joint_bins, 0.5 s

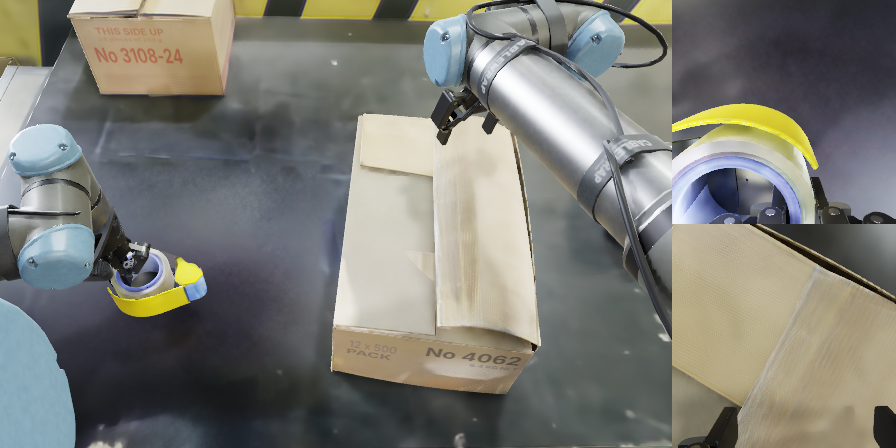R joints -74 -112 -78 -79 96 -6, 654 -247 226, 1 10 -99, 38 -92 -9, 87. L joints -74 -95 -124 -50 89 194, 466 327 75, 0 0 -100, -4 100 0, 18. Camera 3 0 855, 59 -4 -80, -2 -100 3

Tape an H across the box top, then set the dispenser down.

132 130 129 133 127 149 255 128 128 128 128 128 128 0
